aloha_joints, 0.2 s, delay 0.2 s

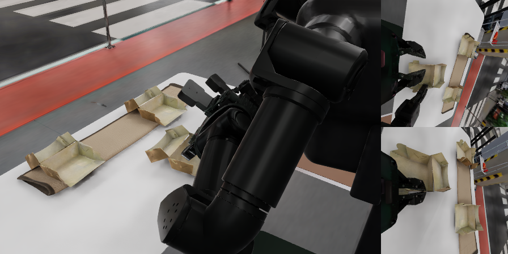R joints 99 -137 -41 -126 -102 -35 -58, 379 -107 51, 62 15 -77, 5 -99 -15, 2. L joints -16 48 -60 -143 86 8 82, 324 55 145, 63 -16 -76, 6 -97 25, 40. Camera -95 757 737, 43 -73 -54, -86 -51 0
[-0.285, 0.832, -1.052, -2.496, 1.503, 0.147, 1.424, 0.42, 1.732, -2.388, -0.717, -2.192, -1.785, -0.610, -1.018, 0.02]

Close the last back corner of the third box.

[-0.281, 0.834, -1.053, -2.499, 1.502, 0.147, 1.425, 0.43, 1.646, -2.409, -0.804, -2.133, -1.946, -0.536, -0.958, 0.00]
